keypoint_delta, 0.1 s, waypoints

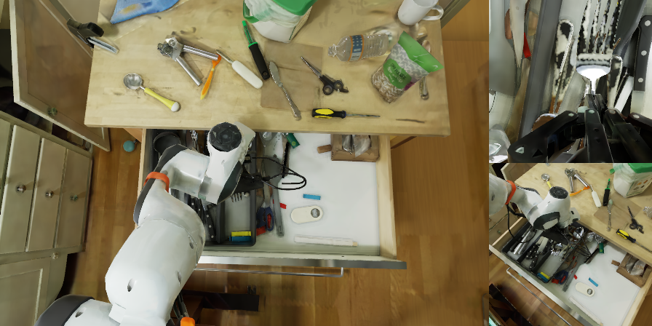R -47 1013 185, -1 100 0, -98 -1 -20, 7. Camera 1127, 0 98 19, 100 0 0

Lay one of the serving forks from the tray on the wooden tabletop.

R468421459495499505511500499
